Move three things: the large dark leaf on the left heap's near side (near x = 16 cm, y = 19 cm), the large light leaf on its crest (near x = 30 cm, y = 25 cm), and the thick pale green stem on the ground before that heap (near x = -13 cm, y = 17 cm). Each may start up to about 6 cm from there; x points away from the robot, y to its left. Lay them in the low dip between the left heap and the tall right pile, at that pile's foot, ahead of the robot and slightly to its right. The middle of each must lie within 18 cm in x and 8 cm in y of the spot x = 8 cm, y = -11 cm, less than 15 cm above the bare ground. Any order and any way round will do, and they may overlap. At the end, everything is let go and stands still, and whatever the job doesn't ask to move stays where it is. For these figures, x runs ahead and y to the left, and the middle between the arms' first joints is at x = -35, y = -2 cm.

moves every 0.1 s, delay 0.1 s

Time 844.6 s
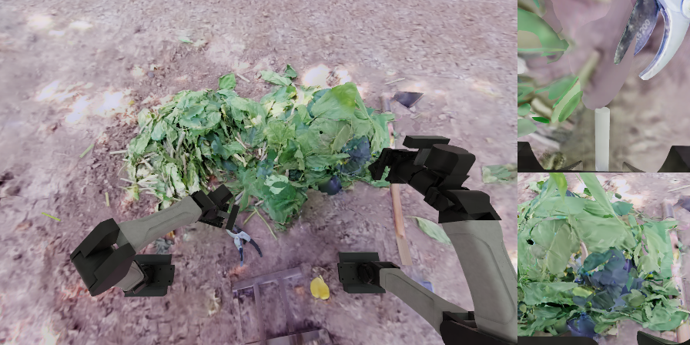C571 R602644308499568573600500502074 L446704274500600498474498404044

L501507500
L501503500
L501501501
L501502501
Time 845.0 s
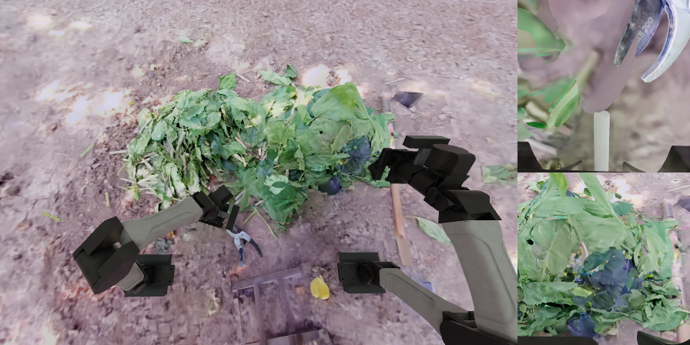C571 R602644308499568573600500502074 L446706273499600498474498404044

L501502501
L501502500
L501501501
L501502501
L501502501
L501502501
L501501501
L501501501
L502501501
L502502501
L501501501500500500493
L501502501500500500493
L502501500500499499487
L502501500500499499487
L502501500500499499487
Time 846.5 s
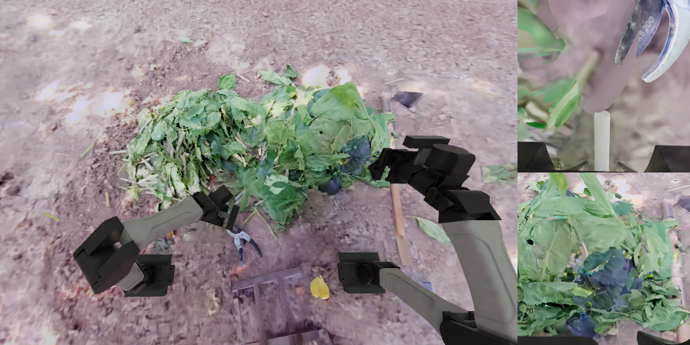C571 R602644308499568573600500502074 L446706274499600498474498404025

L501500500500500500490
L501500500500500500493
L501500500500500500492
L501500499500500500495
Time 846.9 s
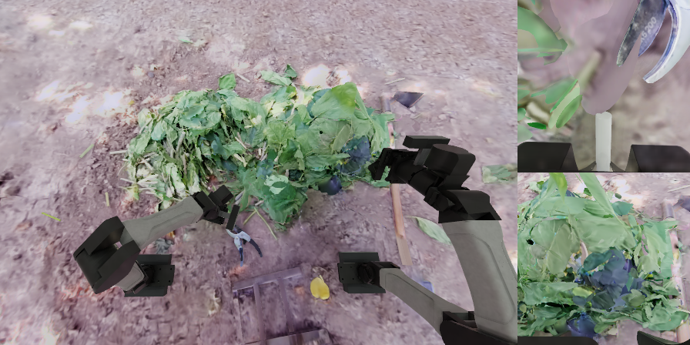C571 R602644308499568573600500502074 L446706274499600499474498403012

L501500499500500500495
hold
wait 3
L502478500
L503457500
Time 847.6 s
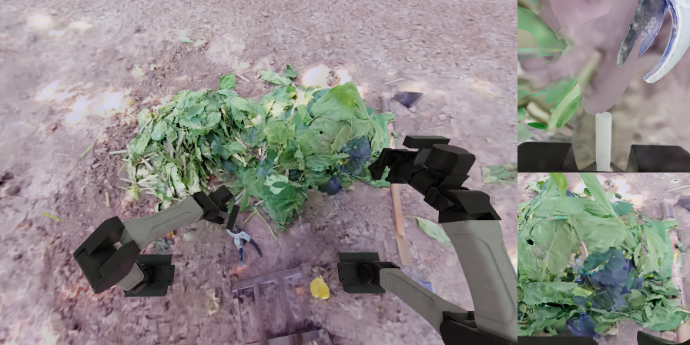C571 R602644308499568573600500502074 L446706273499600498474498403012

L509437505
L521424515506500492490
L532427521510502489490
L538437520511504489490
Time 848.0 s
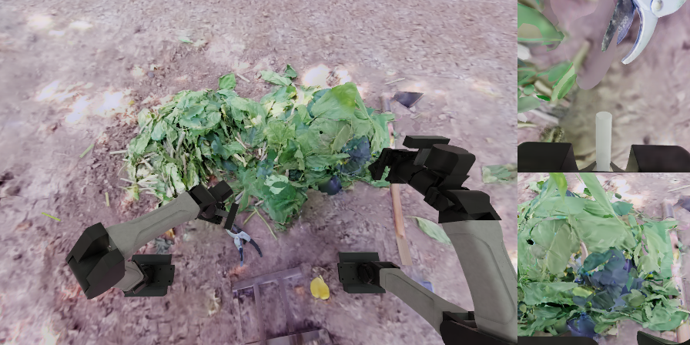C571 R602644308499568573600500502074 L445691273494600493474492404012

L542455519512508489490
L544467519514511489490
L537477517512511491490
L538482519512512492490
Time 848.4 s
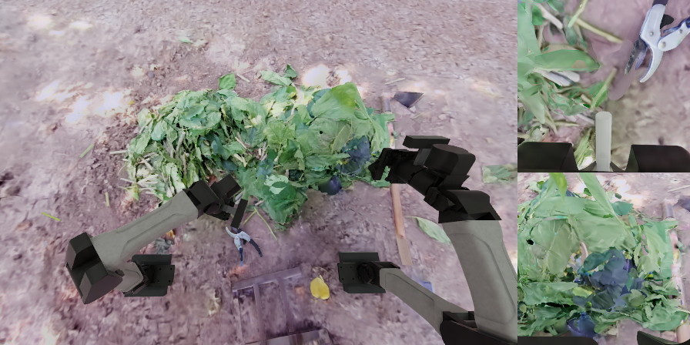C571 R602644308499568573600500502074 L457679278504600504468505406012

L541486521512512492490
L543488522513513492490
L543487521513513492490
L544486522513513493490
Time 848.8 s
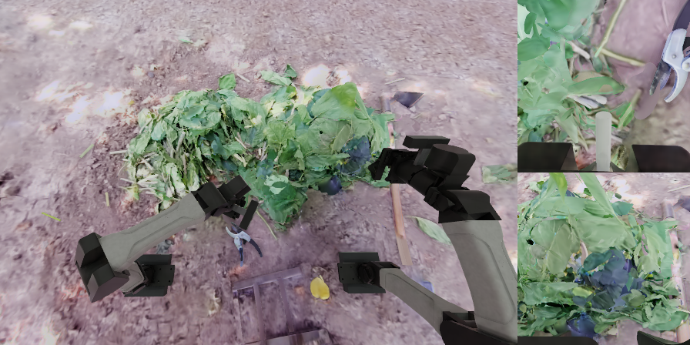C571 R602644308499568573600500502074 L471678284514598515457520412012

L544485522513513493490
L545485521513513493490
L544485521513514492490
L544484521513514492490
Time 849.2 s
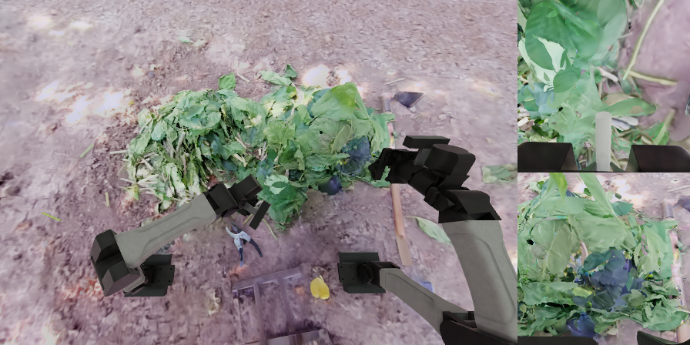C571 R602644308499568573600500502074 L483678290522595523450531419012

L544484520513514493490
L546484520513514493490
L546484519513514493490
L545485519514514492490
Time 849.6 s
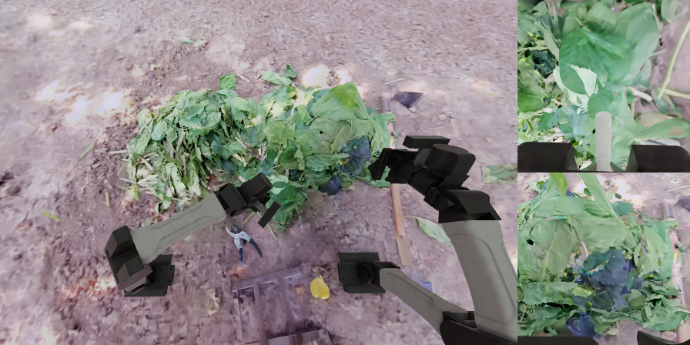C571 R602644308499568573600500502074 L496677297533590530443544430012

L545486519514515492490
L540487516513513493490
L535496512510511495490
L532503509508510496490
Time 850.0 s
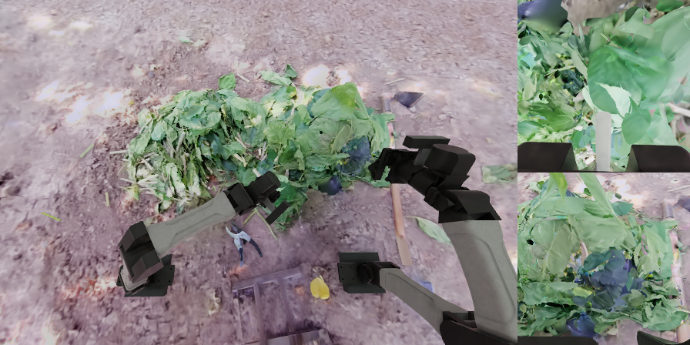C571 R602644308499568573600500502074 L508678303543583536440556443012

L524513505505507497490
L517516502503505498490
L510510499502504499490
L505513497501503500490
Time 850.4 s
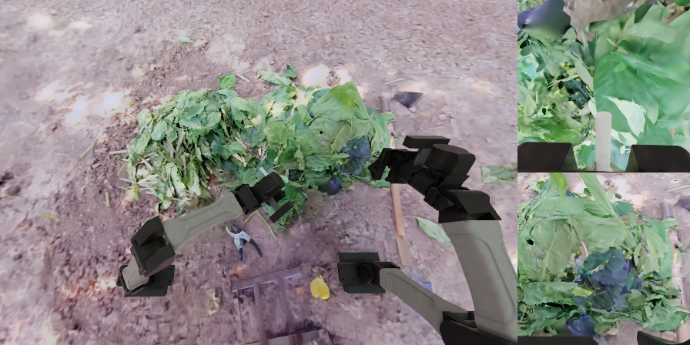C571 R602644308499568573600500502074 L514683307548579538439561449012

L503516495501503501490
L502517495500503501490
L502517494499503502490
L503513495
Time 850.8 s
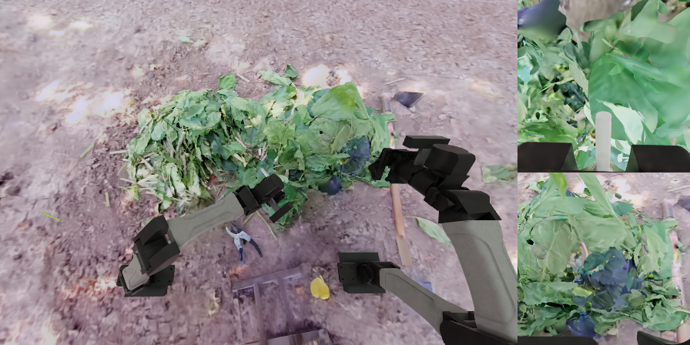C571 R602644308499568573600500502074 L514687307548579539439561450012

L503510496
L503510495
L502510495
L502511495
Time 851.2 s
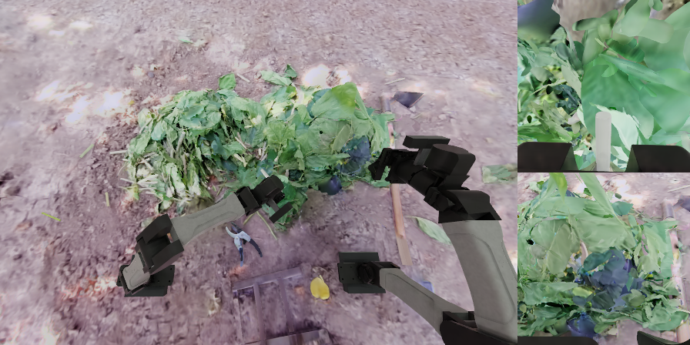C571 R602644308499568573600500502074 L514691307548579538439561450012

L502510495
L502507495
L502504495
L503502496
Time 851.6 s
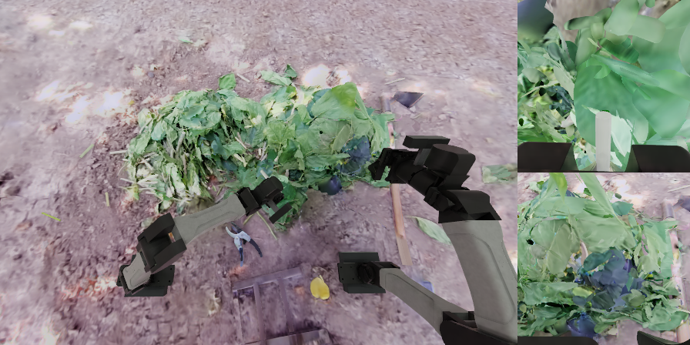C571 R602644308499568573600500502074 L514693307547579538439561450012

L503501496
L503501496
L503501496
L502501497
L501501498
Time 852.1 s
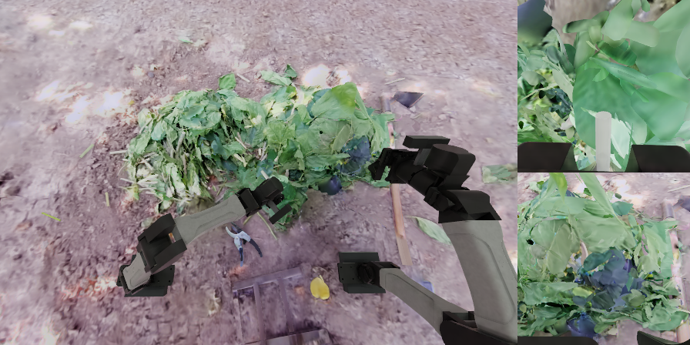C571 R602644308499568573600500502074 L515693306548579538438561451012

hold
hold
hold
hold
L500499500500500500540
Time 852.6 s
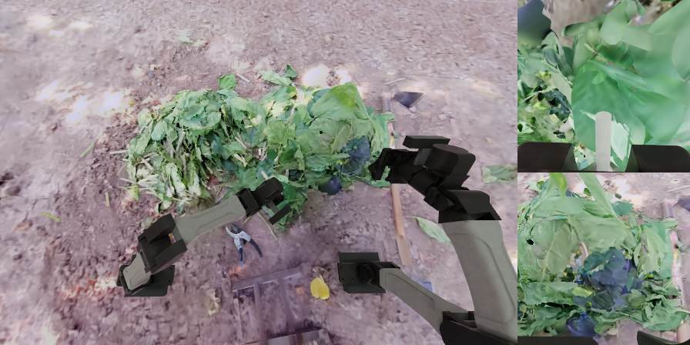C571 R602644308499568573600500502074 L515693306548580537437561451012

L500500500500500500540
L500500500500500500540
L500500500500500500535
L499501500500499500517
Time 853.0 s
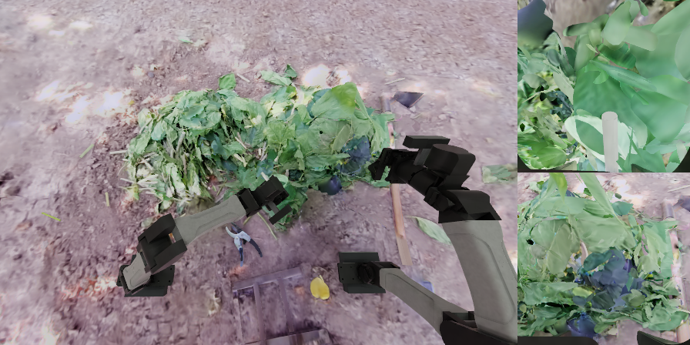C571 R602644308499568573600500502074 L515693306549579538438562452066

L498501499500499500508
L496503498
L496503498
L496503498
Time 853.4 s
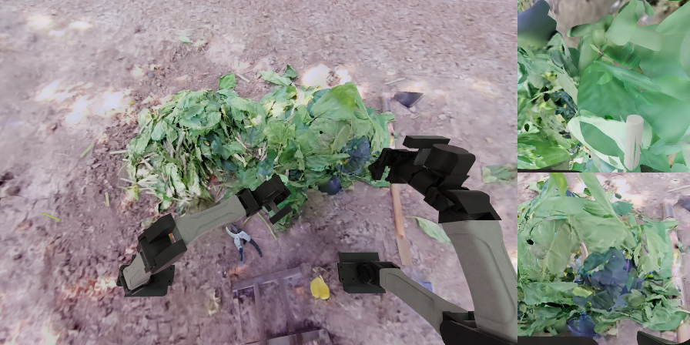C571 R602644308499568573600500502074 L516692306550578538438562453074

L495492497
L493480495
L493469495
L498453498502500496500
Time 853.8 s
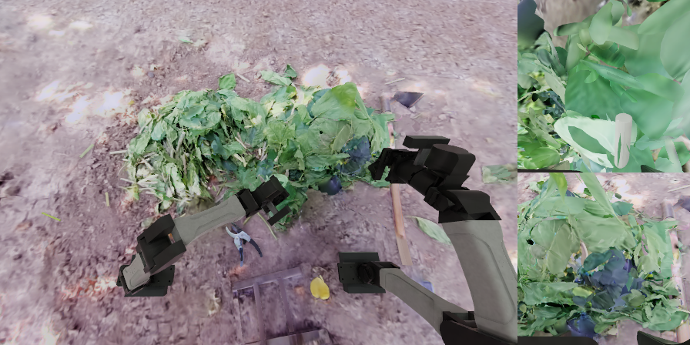C571 R602644308499568573600500502074 L512694304545582535435557450074

L495436498504500493500
L491426497505500491500
L482425494506500491500
L476430491505500492500
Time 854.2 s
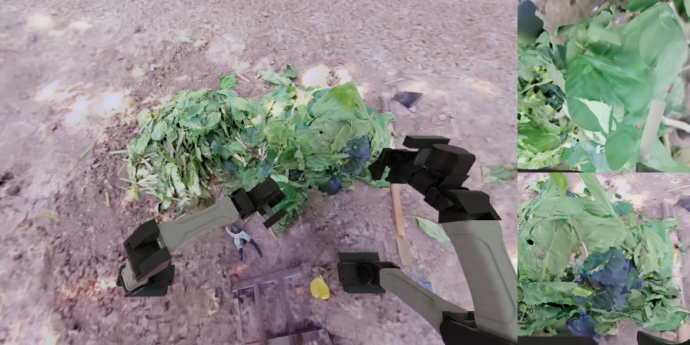C571 R602644308499568573600500502074 L506682300543583534434555449074

L470435489505500493500
L468437488505501494500
L481450495505501494500
L494462503505501493500
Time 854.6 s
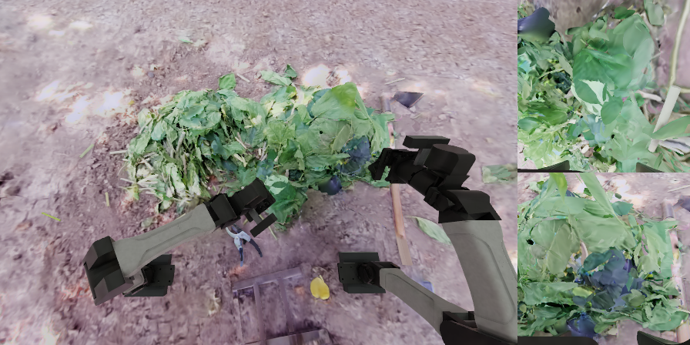C571 R602644308499568573600500502074 L496670293544583534434555449074

L501475507504501494500
L501481507504501495500
L502480508504500495500
L502479508504500495500
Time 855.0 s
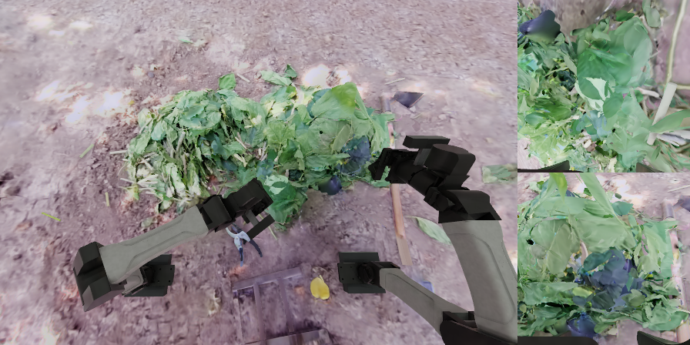C571 R602644308499568573600500502074 L495668292545583534435556449074

L503478508504500495500
L503480506504501495500
L504485504503501496500
L503491502
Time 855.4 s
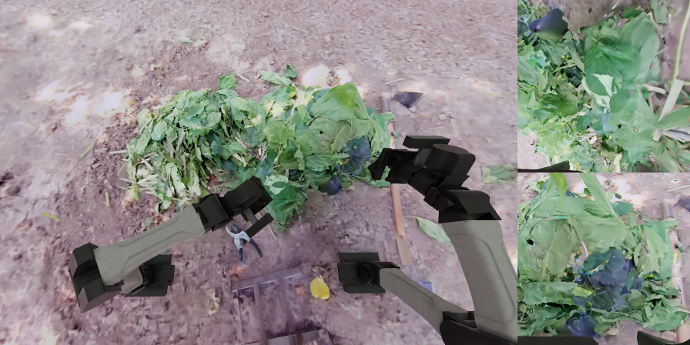C571 R602644308499568573600500502074 L495664294548580537437561451074

L502497501
L502498501
L502498501
L502498501
L502498501
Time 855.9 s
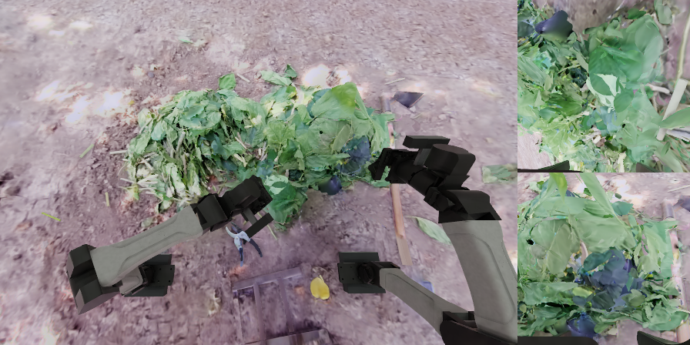C571 R602644308499568573600500502074 L496663294548579537437561452074

L501500501
hold
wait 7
L498512496498501507493
L495522493496501513493
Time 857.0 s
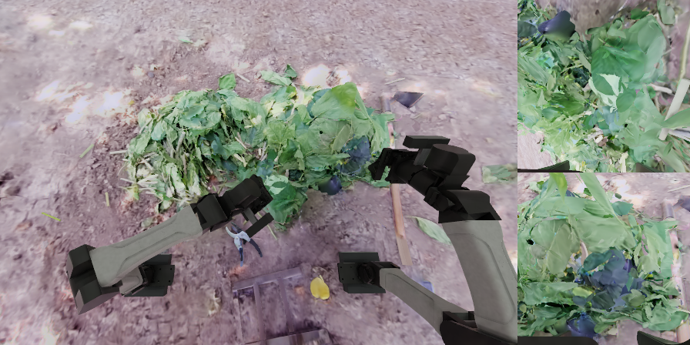C571 R602644308499568573600500502074 L496662294548579537437561452071

L495530490495502518487
L496536489494503520487
L496536488495504520487
L497533488496504520492
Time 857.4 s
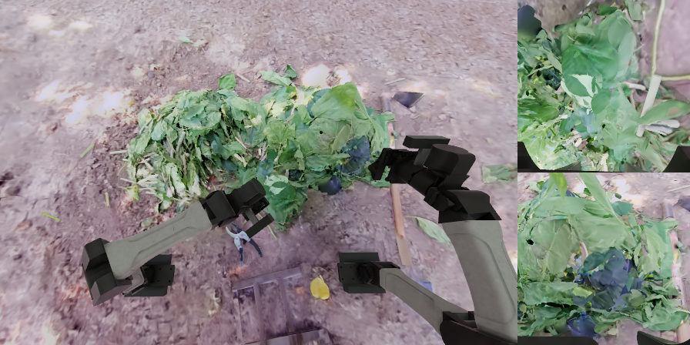C571 R602644308499568573600500502074 L493670292534589529428545448049

L499522491499503514491
L500520493500503512500
L497519493499503513500
L497521492499503514500
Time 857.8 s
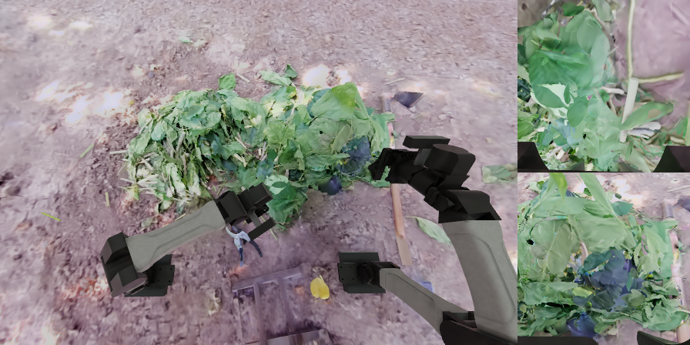C571 R602644308499568573600500502074 L491677289522595523421531448040

L499518494499503510500
L499516494500503509500
L499514494500503509500
L499514494500502509500
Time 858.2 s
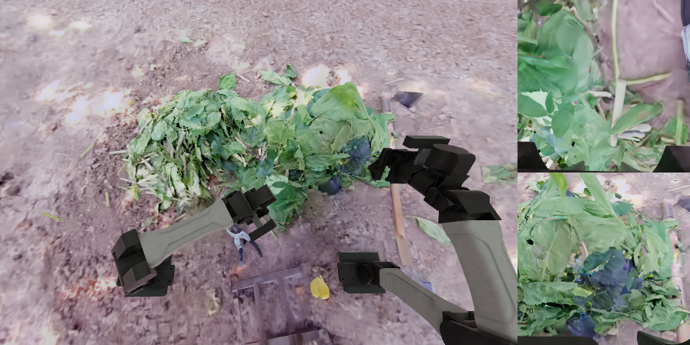C571 R602644308499568573600500502074 L490681288514597520418523448040

L499515493499503509500
L498515493499502509500
L498515494500502509500
L499513494500502508500
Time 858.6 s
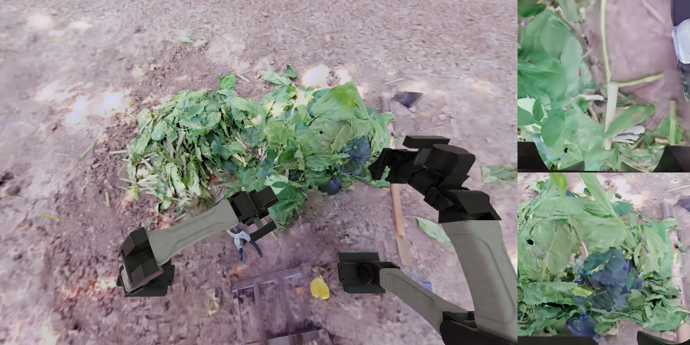C571 R602644308499568573600500502074 L490684287508598518416516448040

L499511495500502506500
L500508496501502505500
L500506496501502504500
L500507496501502504500
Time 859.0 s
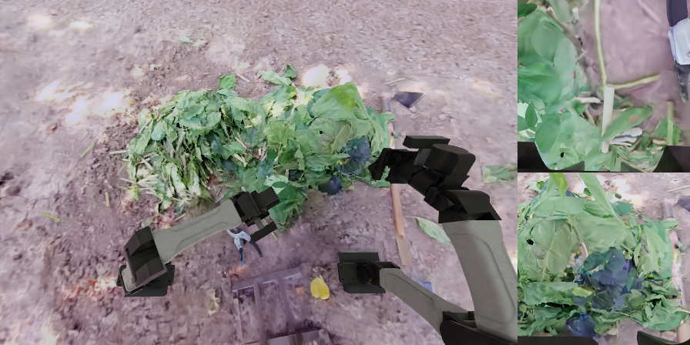C571 R602644308499568573600500502074 L490685286505598517415514449040

L499507496501502504500
L499506497500502504500
L499504498
L500502500
